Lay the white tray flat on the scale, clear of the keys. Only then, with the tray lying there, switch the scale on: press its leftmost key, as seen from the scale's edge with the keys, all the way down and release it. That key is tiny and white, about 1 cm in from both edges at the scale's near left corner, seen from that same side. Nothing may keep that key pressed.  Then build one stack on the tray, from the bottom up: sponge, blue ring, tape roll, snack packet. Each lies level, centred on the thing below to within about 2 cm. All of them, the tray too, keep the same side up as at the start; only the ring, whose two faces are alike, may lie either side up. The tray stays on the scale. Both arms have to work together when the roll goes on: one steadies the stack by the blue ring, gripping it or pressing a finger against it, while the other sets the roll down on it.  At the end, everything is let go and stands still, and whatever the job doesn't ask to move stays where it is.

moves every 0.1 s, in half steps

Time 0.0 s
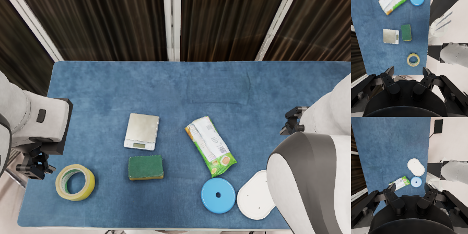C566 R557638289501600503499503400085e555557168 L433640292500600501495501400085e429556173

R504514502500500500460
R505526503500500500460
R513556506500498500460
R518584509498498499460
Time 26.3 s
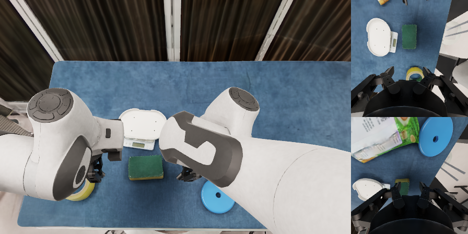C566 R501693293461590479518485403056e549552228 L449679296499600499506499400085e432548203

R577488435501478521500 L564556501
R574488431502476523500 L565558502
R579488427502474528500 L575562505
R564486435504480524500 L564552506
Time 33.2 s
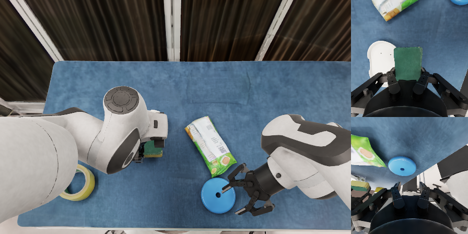C566 R536695270437570466552505415056e560551226 L471701314500600502501502400063e440555241

L484482557496510500500
L487498556496510500500
L487506560496510500500
L485508559496510500500
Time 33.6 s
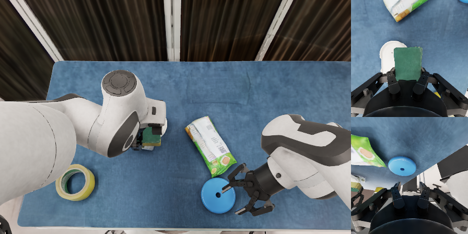C566 R536695270437570466552505415056e560551226 L470700323500600502497502400063e440557245

L485506546496508500500
L484506539496508500500
L486504531497508501500
L487502527497506501500
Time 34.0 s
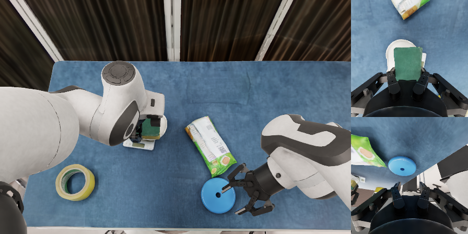C566 R536695270438570466552505415056e560551226 L469703329501600501495501400063e440560250

L487500523496506503500
L486498520496506503500
L486496520496506503500
L484496519498506504500
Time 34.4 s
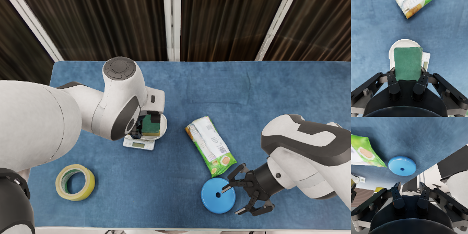C566 R536695270438570466552505415056e560551226 L469704332501600500495501400063e440561252

L483494516499506502500
L485494513499506502500
L486492507499506502500
L487492505498506504500
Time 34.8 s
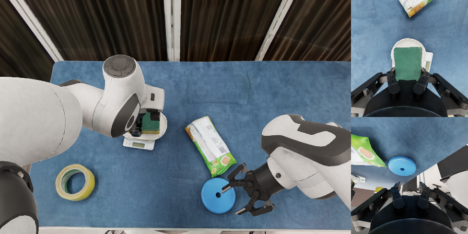C566 R536695270438570466552505415056e560551226 L469704333501600501494501400063e440562254

L486490502
L487490500
L487488500
L487488500
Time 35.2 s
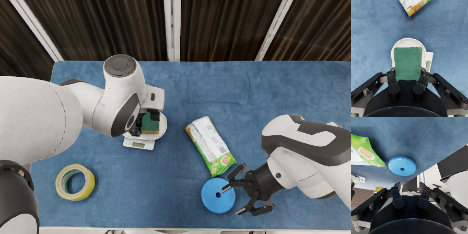C566 R536695270438570466552505415056e560551226 L468705334500600500493500400063e440563254

L488488501
L492490498
L497492496
L501492494
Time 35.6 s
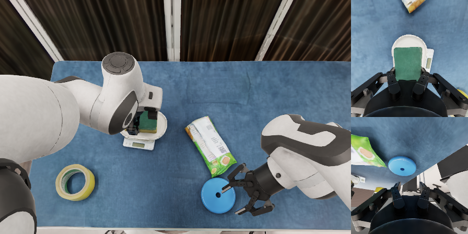C566 R536695270438570466552505415056e560551226 L467704334499600500492500400063e439563254

L503492493
L503494495
L501496494
L498498495
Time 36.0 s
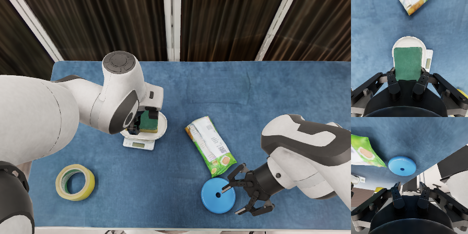C566 R536695270438570466552505415056e560551226 L467703334499600500491500400063e439562254

L498502495
L498502495
L498502495
hold
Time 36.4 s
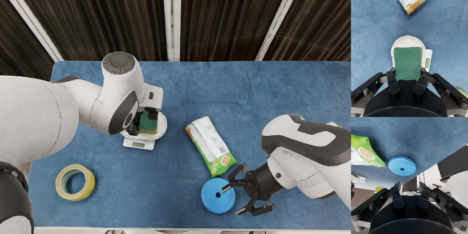C566 R536695270438570466552505415056e560551226 L467703334499600499491499400063e439562253

hold
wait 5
R496508498 L501504503
R495516496 L503508504
R488534492 L503516504501502498500
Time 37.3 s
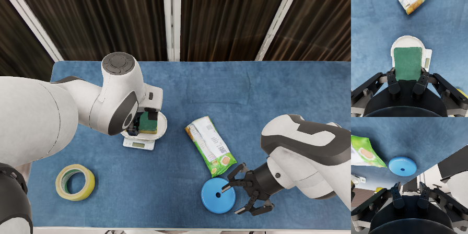C566 R536695270438571466552505415056e560551226 L467703333499600500491500400063e439562253

R484552488 L503526504501506498500
R483560485 L503530504501506498500
R484562486 L502532505498506499500
R489556490 L501526507
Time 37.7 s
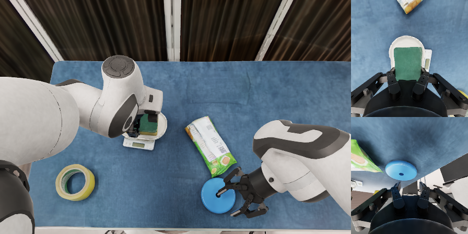C566 R535701269438571467551505414056e561553232 L467705333500600500490500400063e439562254

R494550495 L500520509
R496538500 L501516512
R496528505 L502514514
R497518507 L502514514500504500517
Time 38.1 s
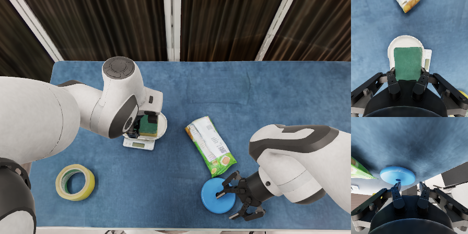C566 R534708267438571466551504414056e562556238 L467706332500600499489499401064e439563255

R496510509 L503512512500504500517
R494506508 L501510512500502500514
R495504506 L500506509500500500505
R495504506 L499502506
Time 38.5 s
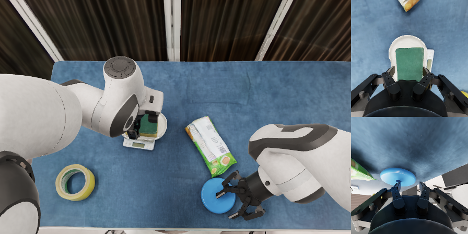C566 R534708268438571466552505414056e563556240 L467708334500600499488499401080e439564256

R495504506
R496504505
R496504503
hold
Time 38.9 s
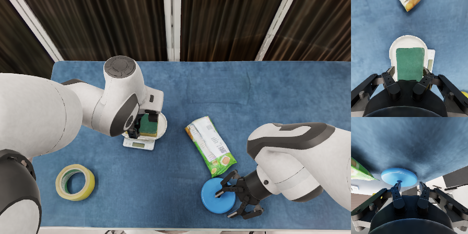C566 R534709268438570466552505415056e563557240 L468708334500600499488499401080e439564257

hold
hold
L499494497
L499490497
L499464497
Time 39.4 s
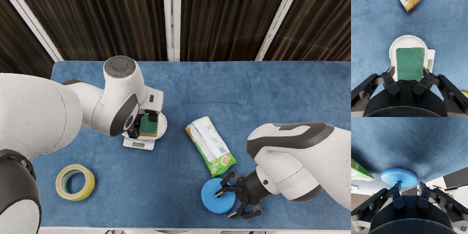C566 R533709268438570466552505415056e563557241 L467707334500600500488500401080e439564256

L499436497
R502498501500502500476 L495410491
R502498501500502500476 L493390486
R500498500500500500480 L495386478
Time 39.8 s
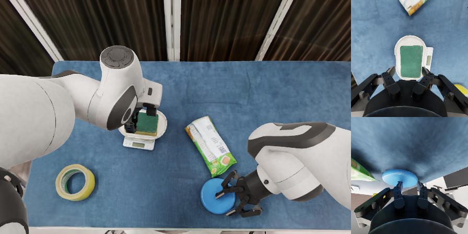C566 R534709269437570467552505415044e563557241 L466698336498600501488501401080e438560251

R501496498500500500488 L482396458497502496500
R500494496500500500489 L466412440
R500492496500500500489 L460432430495502496500
R500474496 L447454415495502496462
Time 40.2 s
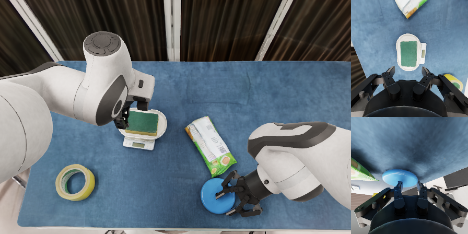C566 R534709269437570467552505415043e563557241 L462686334498600501486501401080e437555241

R500458496 L441470408495504496462
R500442496 L436482401497504496466
R501442494 L451488415497502496476
R498428495 L448490418499502497485
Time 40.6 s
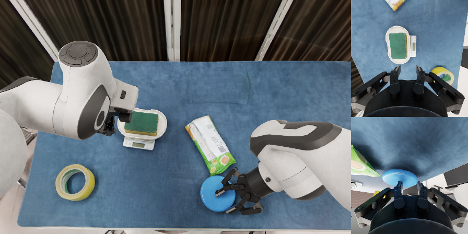C566 R533705270436570468551507415043e562555236 L452683324498600500483499401045e435551231

R494416493497502496490 L445492419500502496495
R491402496495502496490 L438494416500504496500
R493416492498502495490 L450494428
R481428502499506493490 L448496427
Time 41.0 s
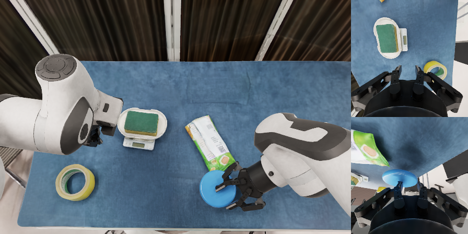C566 R532696272436570468550507414043e559552228 L444683317498600498481498402042e434550224

R466440511497510492490 L447498424503502495500
R450444521496512494490 L439500418503504495500
R452456517495512496490 L451500430503502495500
R443466528497514496490 L455506432504502495500
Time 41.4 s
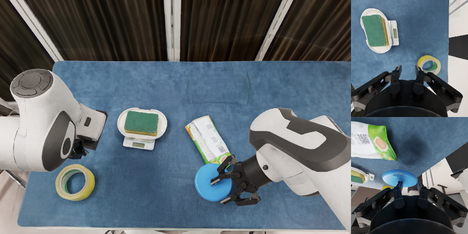C566 R528689276436572472546507412043e556550221 L434684308498600498478497402042e433549217

R437474541497518496490 L457514436504502495500
R428482554497520496490 L455522432504502495500
R441486545497516496490 L464518441503500495500
R437492550497516496490 L472520451
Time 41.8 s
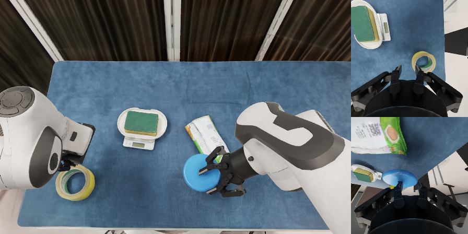C566 R518686283435572478538507408043e554550220 L427687301498600498476498403042e432548213

R434498555497518496490 L482520463
R425502564497522496490 L487524467504500497500
R438502552496516498490 L491520472
R435504553496516498490 L495516478
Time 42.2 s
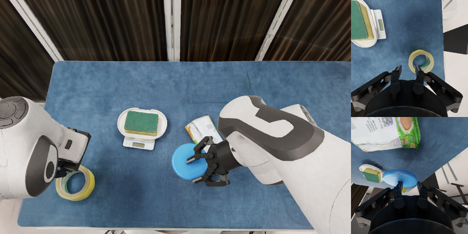C566 R509686290434573484530507405043e552550223 L424689298499600499476499403042e431548213

R432504559496518500490 L497512483
R426504567496522500490 L500508487
R437504554496518500490 L499508488
R433504557496518500490 L499508488
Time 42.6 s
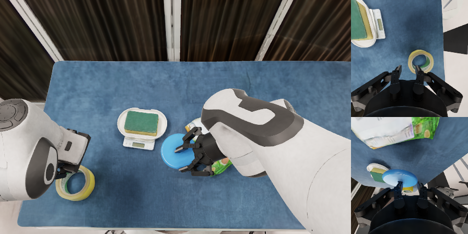C566 R500686298433573490522507403043e551552228 L424690297499600499476499403042e431548213

R430504560496520500490 L499508488
R423502570496522500490 L501506489
R433502557496518500490 L502504492
R431502558497518501490 L502500496
